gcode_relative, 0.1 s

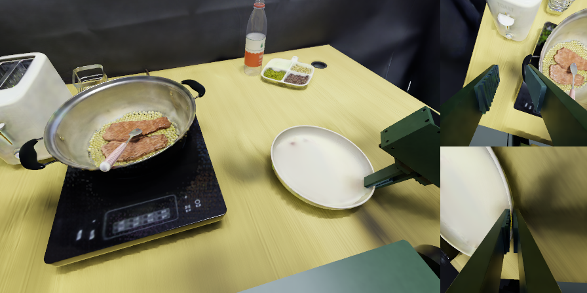R 290 -365 31, 26 31 -91, -58 -70 -40, 4. L 428 273 215, 30 12 -95, 37 -93 0, 36. Base. Head -14 47. Camera 144 -17 389, 66 -16 -74, -25 -97 -1

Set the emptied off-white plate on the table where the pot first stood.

T1 G91 G1 X0.0 Y0.0 Z0.0 A0.0 B0.0 C0.0 S0.0
T2 G91 G1 X0.0 Y0.0 Z0.0 A0.0 B0.0 C0.0 S34.3
